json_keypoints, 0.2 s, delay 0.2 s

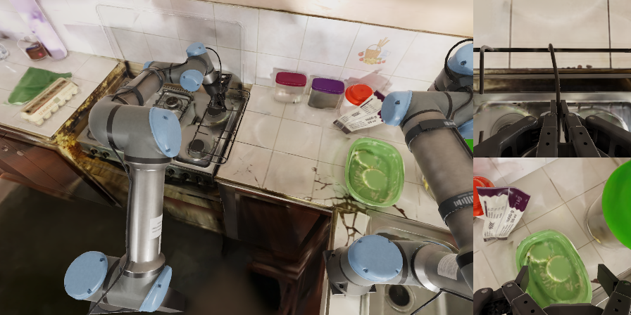R 379 -622 316, 23 -27 -94, -76 -65 0, 87. L 718 15 76, -10 -29 -95, -94 34 0, 7. Camera -139 -22 956, 55 -1 -83, -5 -100 -2
{"right": {"points": [352.0, -590.2, 428.6, 419.7, -587.2, 315.9, 338.7, -657.3, 316.3]}, "left": {"points": [730.2, 49.1, 190.2, 705.3, 19.5, 75.8, 730.9, 10.2, 75.8]}}

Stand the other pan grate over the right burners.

{"right": {"points": [352.1, -590.1, 428.5, 420.0, -587.0, 315.9, 338.6, -657.4, 316.4]}, "left": {"points": [756.7, 157.7, 167.4, 734.8, 125.1, 53.6, 753.6, 118.4, 53.6]}}
